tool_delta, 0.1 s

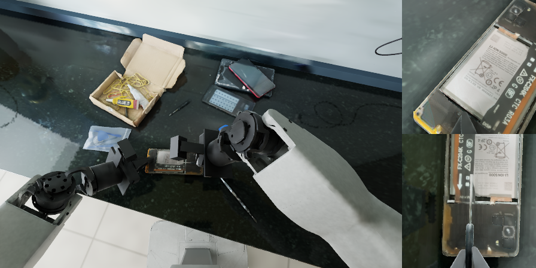R -1 466 112, -44 90 0, 0 0 100, 4. L -141 503 125, 67 60 44, 56 -1 -83, 0. Camera 524, 0 93 38, 100 0 0

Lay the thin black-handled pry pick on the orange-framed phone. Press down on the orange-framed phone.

R500510517500498501496
